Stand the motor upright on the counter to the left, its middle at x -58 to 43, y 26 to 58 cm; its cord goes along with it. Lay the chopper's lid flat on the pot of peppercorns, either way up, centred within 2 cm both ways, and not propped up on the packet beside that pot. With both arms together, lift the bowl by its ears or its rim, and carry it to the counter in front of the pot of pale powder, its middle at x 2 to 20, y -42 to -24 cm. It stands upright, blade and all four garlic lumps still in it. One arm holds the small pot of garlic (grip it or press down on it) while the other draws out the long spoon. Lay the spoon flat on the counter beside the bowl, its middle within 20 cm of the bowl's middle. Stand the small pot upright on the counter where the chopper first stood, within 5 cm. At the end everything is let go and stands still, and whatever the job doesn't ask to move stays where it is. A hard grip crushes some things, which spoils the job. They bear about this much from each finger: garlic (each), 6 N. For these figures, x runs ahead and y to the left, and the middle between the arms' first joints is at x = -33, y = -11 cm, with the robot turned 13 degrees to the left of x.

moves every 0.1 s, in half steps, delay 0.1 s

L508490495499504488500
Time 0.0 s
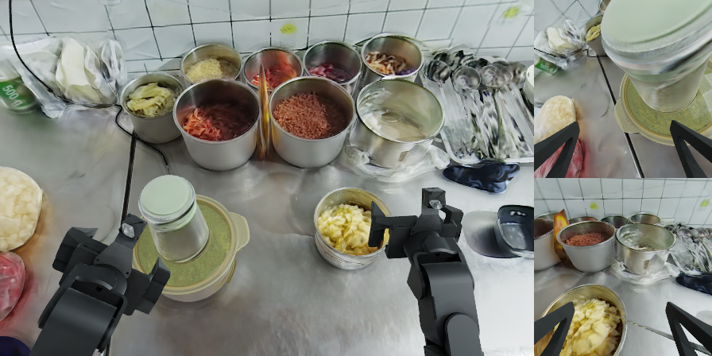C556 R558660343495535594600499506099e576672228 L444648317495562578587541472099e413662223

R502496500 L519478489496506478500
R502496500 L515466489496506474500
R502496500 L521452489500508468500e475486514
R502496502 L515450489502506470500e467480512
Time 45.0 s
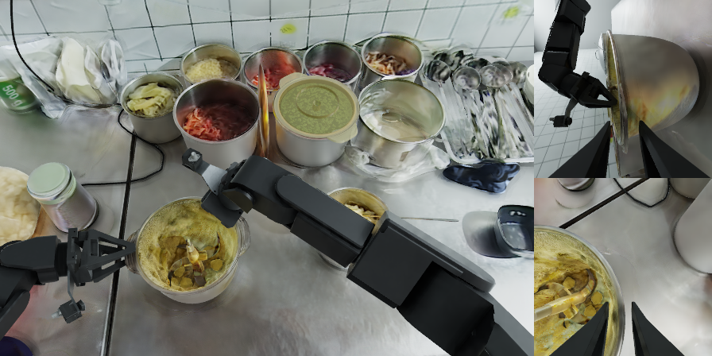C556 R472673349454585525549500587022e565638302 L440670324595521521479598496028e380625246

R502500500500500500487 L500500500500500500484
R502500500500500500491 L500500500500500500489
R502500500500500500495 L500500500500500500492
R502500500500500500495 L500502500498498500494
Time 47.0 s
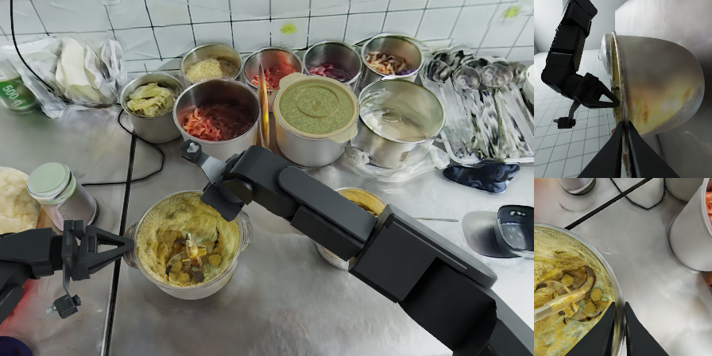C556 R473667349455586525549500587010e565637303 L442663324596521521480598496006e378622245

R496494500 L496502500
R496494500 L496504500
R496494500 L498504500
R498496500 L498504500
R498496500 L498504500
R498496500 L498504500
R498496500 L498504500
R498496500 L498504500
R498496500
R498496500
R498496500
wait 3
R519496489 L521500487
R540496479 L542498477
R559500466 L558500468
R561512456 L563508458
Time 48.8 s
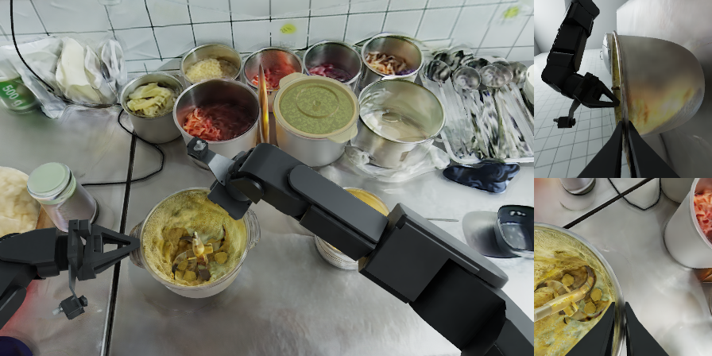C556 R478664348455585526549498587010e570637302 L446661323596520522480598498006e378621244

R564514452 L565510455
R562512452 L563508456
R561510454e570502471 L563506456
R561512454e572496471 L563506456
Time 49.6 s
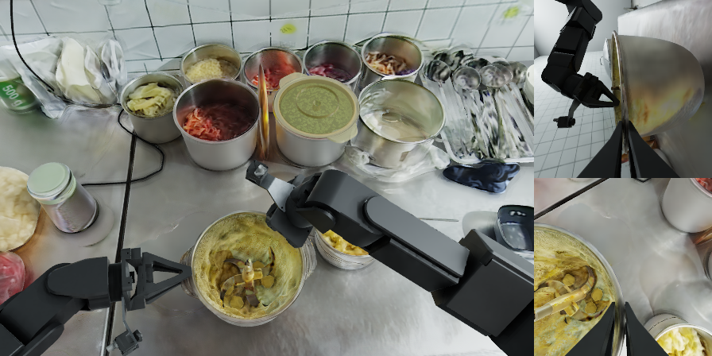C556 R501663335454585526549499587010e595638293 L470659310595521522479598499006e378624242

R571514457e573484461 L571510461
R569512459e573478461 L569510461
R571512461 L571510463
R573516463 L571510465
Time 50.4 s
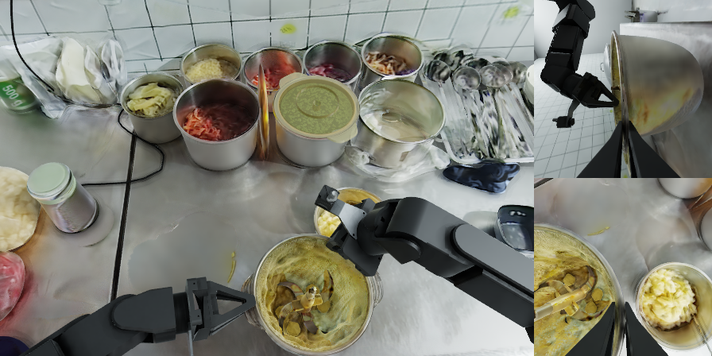C556 R527662324454585526548500588010e620629278 L495659299595521522479598498006e386635245

R578514474 L576510477
R578512476 L578508480
R578512480 L575508483
R577512484 L577508485
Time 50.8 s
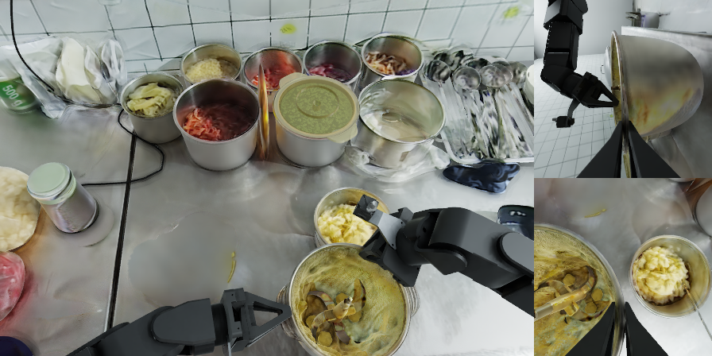C556 R540663320454585525548500588010e630622269 L509659295595521522479598497006e394643249

R579512486 L577510487
R581512488 L579510490
R583516492 L577512493
R583518494496504498490 L579514496
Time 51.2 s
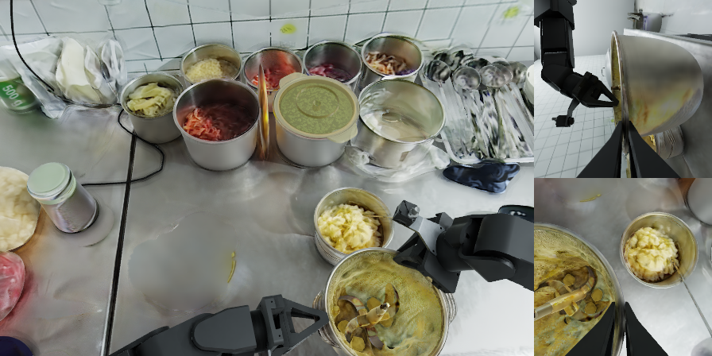C556 R554662318454585526547499588010e638611260 L522659293595520522480598497006e405650254

R585520496496506498490 L580516498
R587520494494506498490 L583516496
R587520494494506498490 L583516496
R586518496494506498490 L580514498
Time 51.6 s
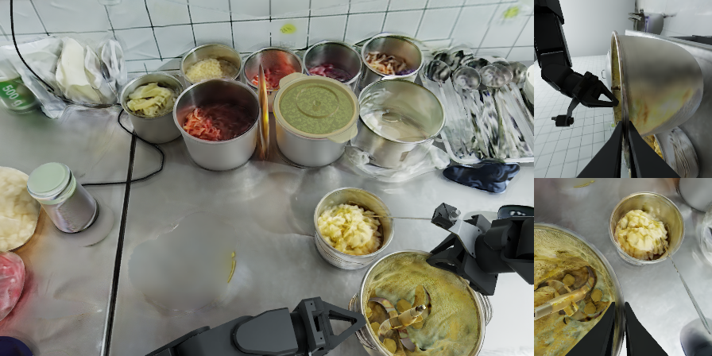C556 R567662317453585526547498588010e643601253 L536659292595520523480598497006e417656258

R586520500494506498490 L580516502
R588522504494506498490 L582518506
R587524514494506500490 L581520516
R585526520496506498490 L579522522
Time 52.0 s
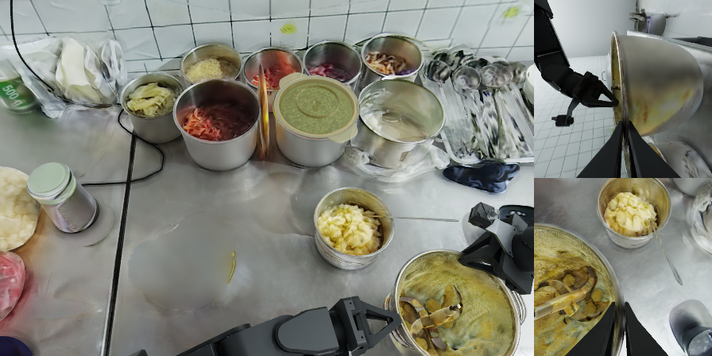C556 R581663318453585525546499589010e646594250 L549660293595520522481598496006e429660263

R580528530496508498490 L574524531
R574524533496506498490e498520502 L568522535e563494539
R554518528498506498490e498520502 L548516528e546492531
R542524523498508500490 L536520525
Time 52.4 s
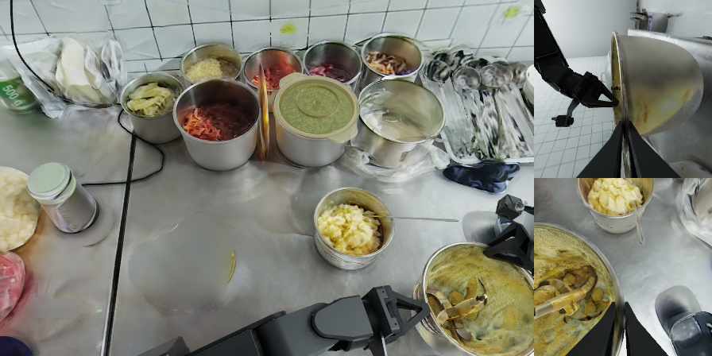C556 R592665324454585525546499589010e646594249 L561662299596520522481598497006e441660268

R541532511496506500490 L537526517
R545532513494506500490 L539526517
R539524515496506500490 L533520516
R527516514 L523514514
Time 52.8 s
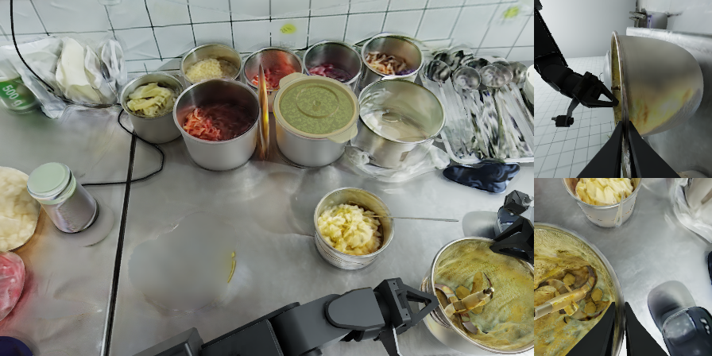C556 R597668326454585525547500588010e645597251 L565665302596520522481598496006e445660270

R522518508 L517516509
R520522503 L514520505
R518524503 L514522503
R518526501 L514524503
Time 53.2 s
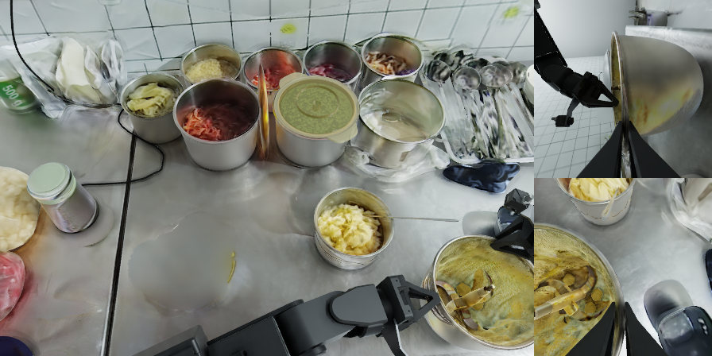C556 R598670328454585525547499588010e644599252 L567667303596520522480598496006e447660271

R520526499 L514522503
R518526497496504500490 L514520501
R518522495496504500490 L512516499
R516518495496504500490 L512512499
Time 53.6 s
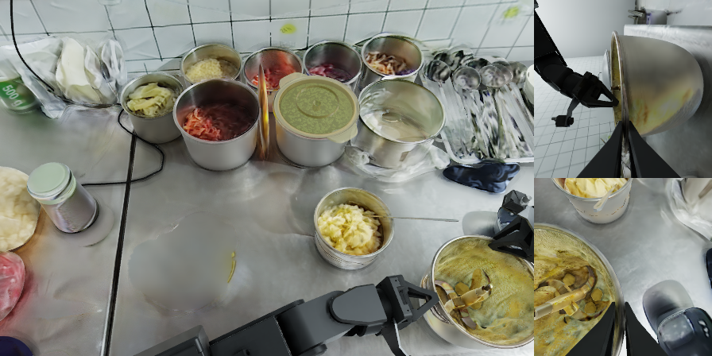C556 R599672329454585526547499588010e644601252 L567669304596520522480598497006e447660271

R517516493496504500490 L512510497
R517516493496506500490 L512510497
R517516493496506500490 L512510497
R517516493496504500490 L510510497
R515516491494504500490 L508510497
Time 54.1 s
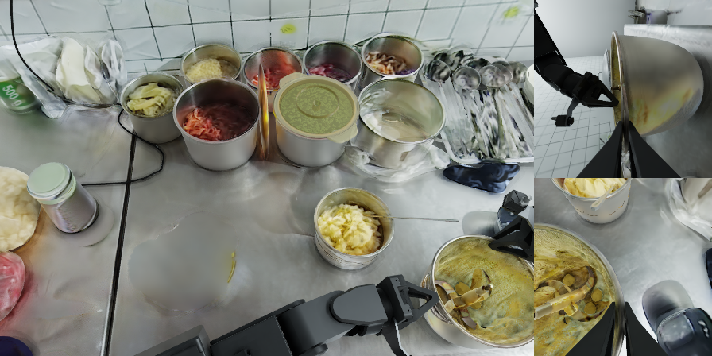C556 R599672329454585526547499588010e644601252 L567669304596520522480598497006e448660271

R515516493496504498490 L508510497
R513514493496504498490 L508510497
R511510493 L506510496
R509510493 L504508496
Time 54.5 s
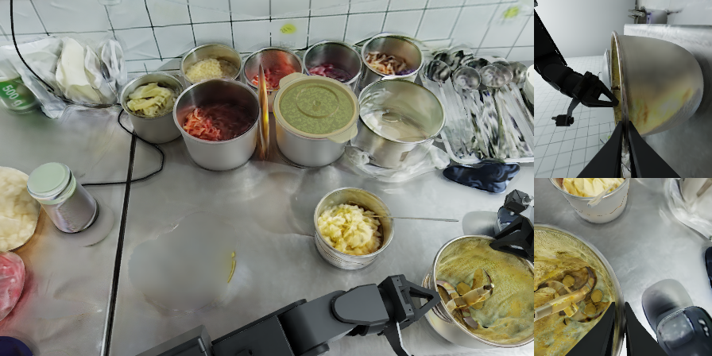C556 R600672329454585526548499588010e644601252 L568669304595520522480598496006e448660271

R508510495 L504508496
R506510494 L502508496
R504508494 L502508496
R504506494 L502508496
R502506496 L502508496
R502504496 L502506496
R502504496 L500506496
R500504496 L500506496
R502504498 L500506496
R500504498 L500506496
L500506496
L500506496
L500506496
L500506496
L500506496
R500502498498500500528 L500506496500502500533
R500502498498500500528 L500504496500502500533
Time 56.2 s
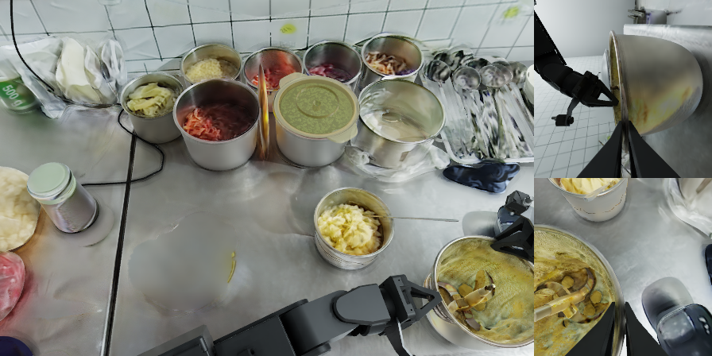C556 R600673329454585526549499587012e644601252 L568670304595521522480598496009e449660271

R500498502500500500524 L500496498500500498525
R501488512504502502506 L502478502502500494506
R501490510 L500478502
R501490510 L500480502
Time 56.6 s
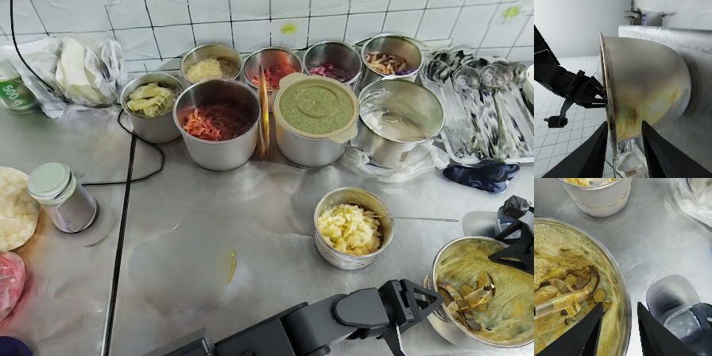C556 R600674328454586524548501588037e644601252 L568673304595523521478597494037e449660271

R500494506 L500486502
R500482506 L476486500
R500472504 L452486497
R502462502 L439488506489496507500
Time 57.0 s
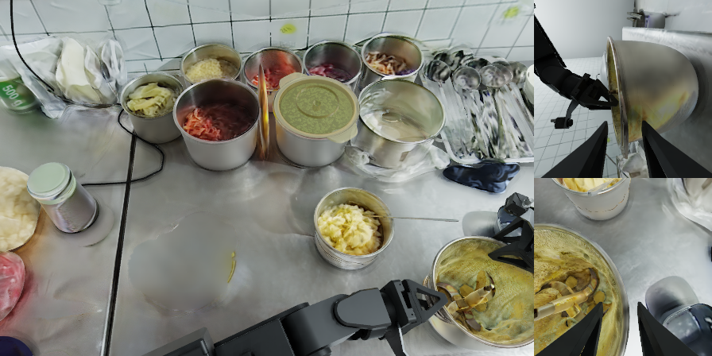C556 R600674328453585525549502587037e644600252 L568669302596520521480598496037e448660271

R502448504502498496500 L436506519475492516500
R498440506503498492500 L456494531473490514500
R487440507503496492500 L467486536473490512500
R484444505501496492500 L469488542473490514500
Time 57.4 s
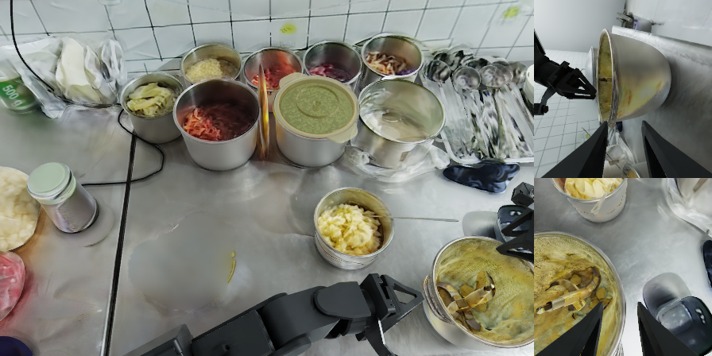C556 R601667328456587523551502586037e645598252 L558672304592534519470592476037e442659270

R484446505499496490500 L471488542473490516500
R482450505497496488500 L475486538473490514500
R478452504497498488500 L483480537473490512500
R467460508499496488500 L481488539473490514500
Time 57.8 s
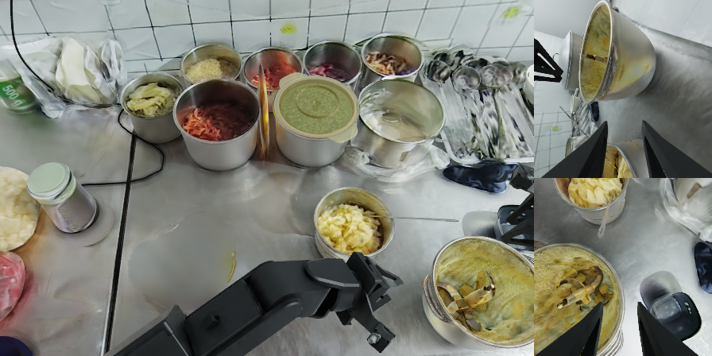C556 R600658330463591520552502586037e645596253 L552672309585550515461580454037e443657273

R457466509497494488500 L479492543471488514500
R445478512497494492500 L475496544469488516500
R441486514499494492500 L477498542469488516500e524484526
R447494510497496492500 L479496543469488516500e524480530
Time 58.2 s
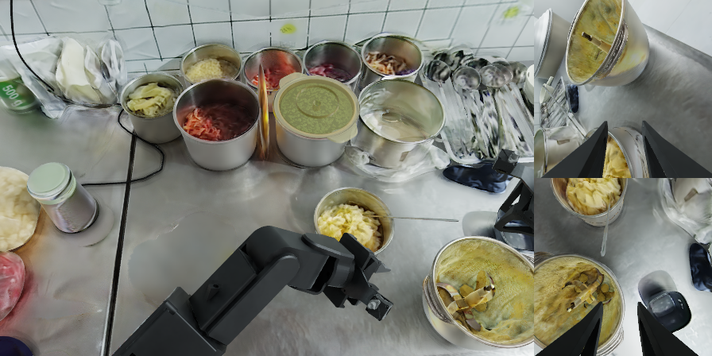C556 R595654332471594517552501585037e643597256 L547672313579561508456565438037e447657275

R445494512497494492500 L473502546471488518500
R445496512497494492500 L477502540467488516500
R445496514497496492500 L481500535465488514500
R449496512497496492500e481496545 L485496537465488512500e524472534
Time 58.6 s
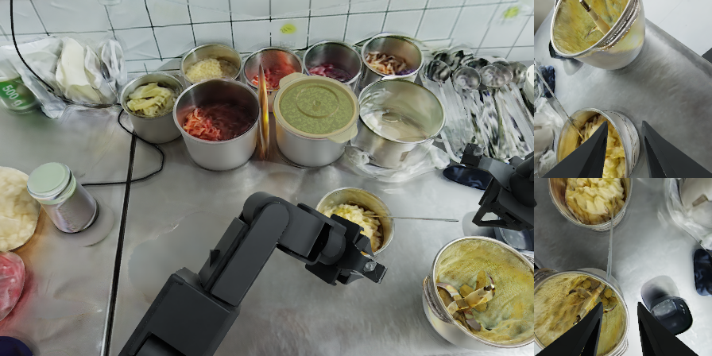C556 R586655335478597511553502585037e639602265 L541672319569573497454541421037e454654280

R451494513499494492500e483486545 L477504538469488516500
R469492508501494492500 L471520534481492519500
R472494504500496494500 L483518517477494510500e473462538
R474498502498496494500 L485510515479494511500e463450547
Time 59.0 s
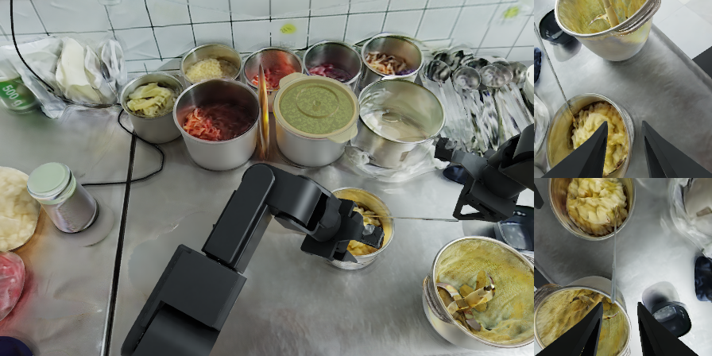C556 R580655337483598509553502585037e636602272 L540670324566574487457523413037e457649286

R470494506500496496500e490476529 L466518526488496521500
R473492508502496496500e492468527 L460520525485494517500
R488490501502496494500 L475522512491496511500
R488494499 L481516513491496509500e472458532
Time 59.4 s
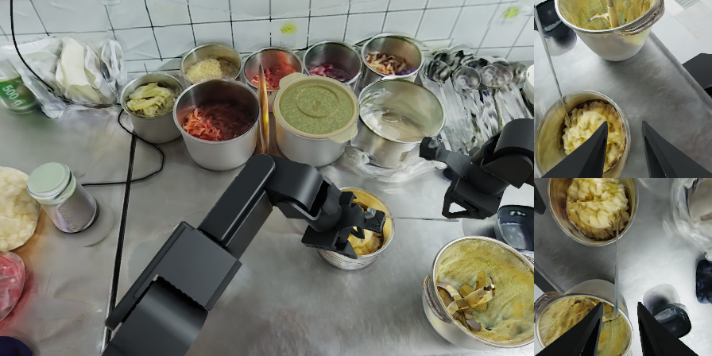C556 R576655339486599507553501585037e634600276 L538670326561577481457511410037e453641293

R484498497500496498500 L479508515487496509500e467446538
R480496501498496496500e492474522 L460514525493498520500
R480496503e492466524 L468514524491494513500
R490490503 L479516511493496508500
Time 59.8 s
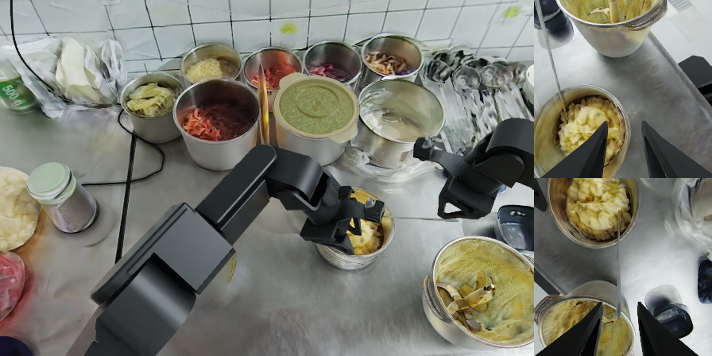C556 R575656339488599506553501585037e633598278 L537670328558578476458503409037e451634298

R496494498 L483512509496496506500e487484509
R496498496 L487506509e487484509
R496496498 L481506511
R496496498 L481506511
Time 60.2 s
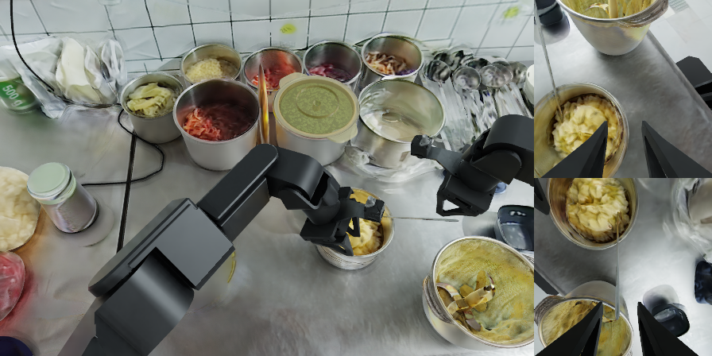C556 R574655339489599506553501585037e633596280 L537671328557578474459500409037e450632299

R496496498 L481508509
R498496500 L487506507
L496502504
hold
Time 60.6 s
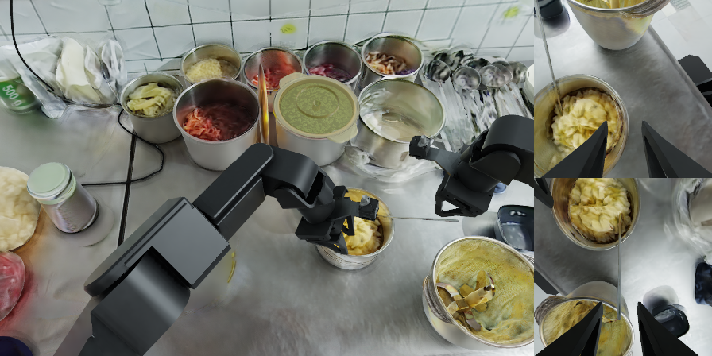C556 R573655339489599506552500586037e633595280 L534672329556579475460500408037e449632300

hold
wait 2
R498522498 L504518498
R498542498500498500500 L506534496
R502540494 L510524495
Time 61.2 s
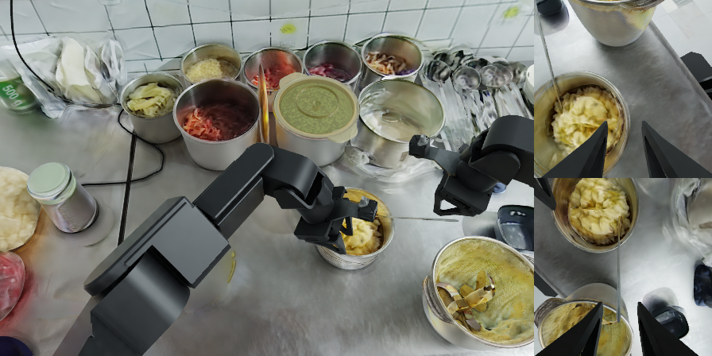C556 R573655340488599508552499586037e633595280 L533674330555580476460500408037e449631300

R501548490494500498494 L519522487e506498500
R504548494496500498494e493502510 L525522488498502494500e506492506
R504550494e493500510 L509530489
R512540499496502496500 L508516497
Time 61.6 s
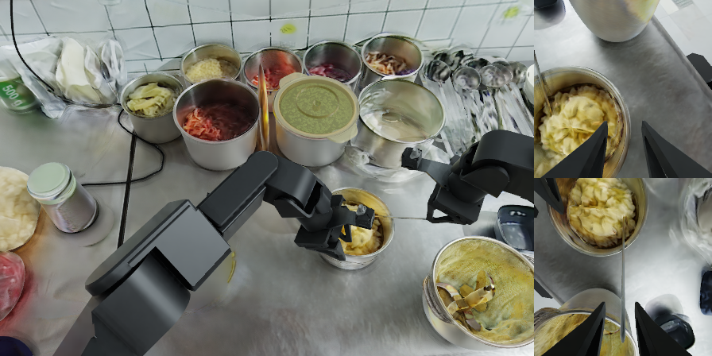C556 R571663338487599507549501587031e632597281 L534680329556579476460500408037e450632300

R509520513 L508514497
R507520509 L511512493e503488508
R506524504 L513512491e503484510
R506526502 L504512494
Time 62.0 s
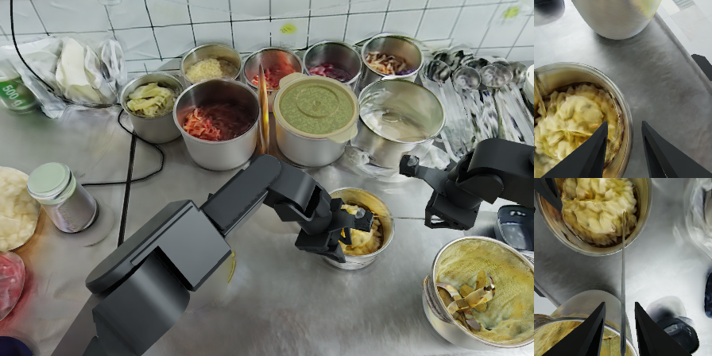C556 R572665338487599508549499587031e631597282 L535683328557578475461500408037e450631300

R508530501 L502510500
R508530499 L502510498
R508528495494502498500 L504506498
R508522497 L504504496e502492504
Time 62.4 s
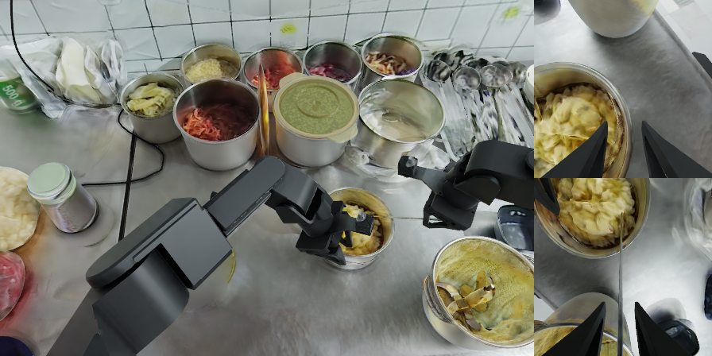C556 R572667339487599508550499587031e631597282 L535684329557579475460500408037e450629301

R508520497 L506504496e502492504
R508518497 L502500498
R506518496
R506514496
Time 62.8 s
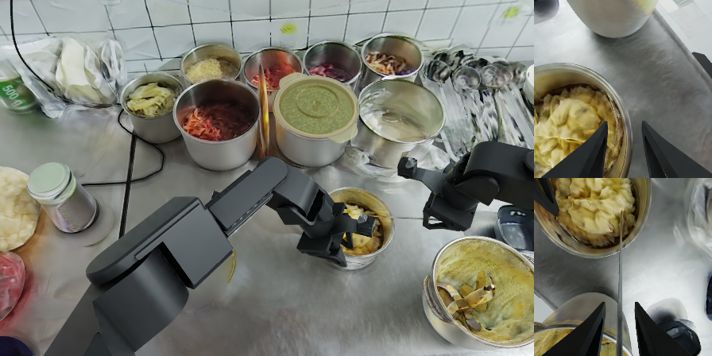C556 R572668339488599507550500587031e631598282 L536685328556579475460500409037e451629302

R504508498
R502504500
hold
hold
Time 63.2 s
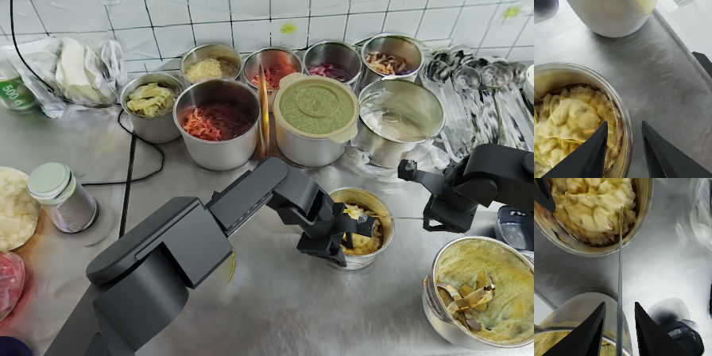C556 R573669339488599507550500586031e630598282 L536685328556579475460500409037e451629302

hold
R500500500500500500469 L502498500500500500463
R500500500500500500469 L502498498500500500463
R500500500500500500482 L502498498500500500477
R502500500500502500495 L500500498500500500494
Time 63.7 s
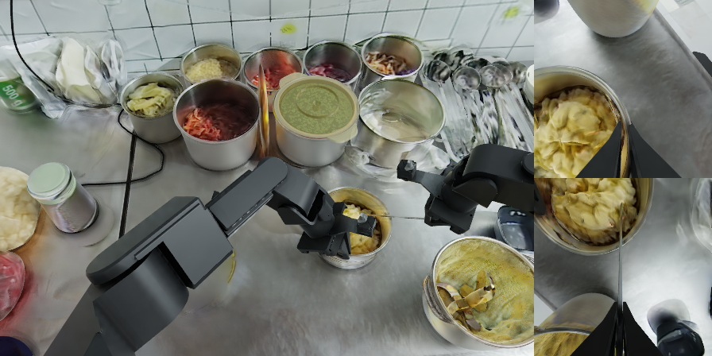C556 R572670339488599507550500587006e630598282 L536685328556579475460500408007e451629302

R502500500500502500495 L500500498500500500494
R502498500500500500495 L500500498500500500494
R508484495
R517472491
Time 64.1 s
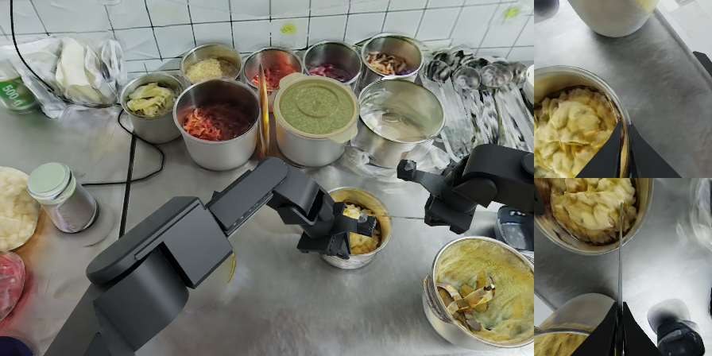C556 R572670339488599506550500586006e631598282 L536685328556579475460500408007e451629302

R519462489
R521460491
R510462495 Le495486508
R504464496 Le495484510
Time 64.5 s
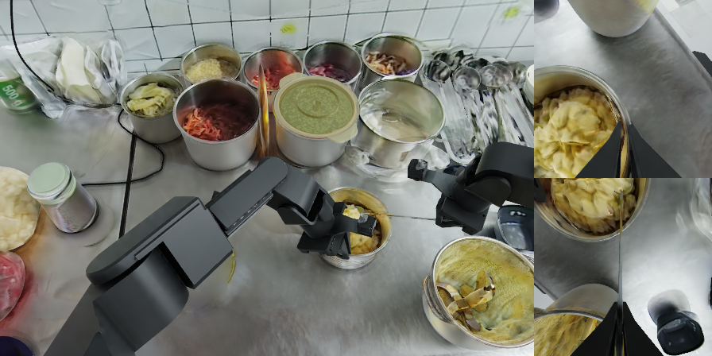C556 R576667337489599505551501586006e632597280 L536685328556579475460500408007e451629302

R498468498 L492504501
R498466502506498502495 L494502504
R498466502506498502495e506472494 L496500504
R500462502506498502495e508468495 L496500504
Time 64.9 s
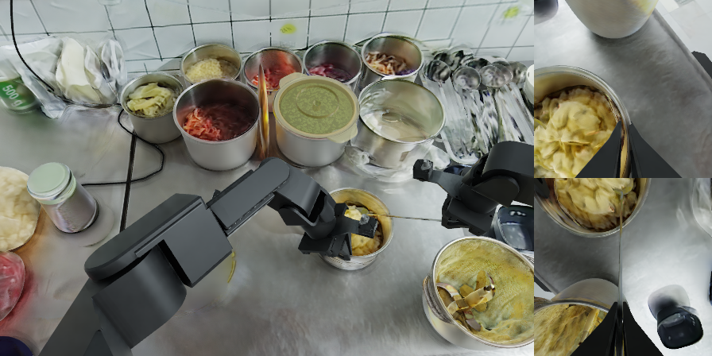C556 R578665335490599504551502586006e634595278 L536685328556579475459500409007e451627302

R504464500 L496500504
R498474498
R494480500 Le497486508
R492482501 Le500488506
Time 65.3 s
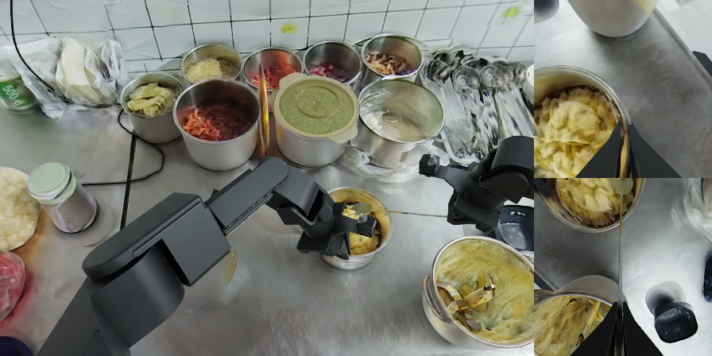C556 R579662335490599505551501586006e635592278 L536684328556579476460500408007e450627303

R494482502
R494482502 L504500498
R494482502 L504502496
R496486502 L504500498
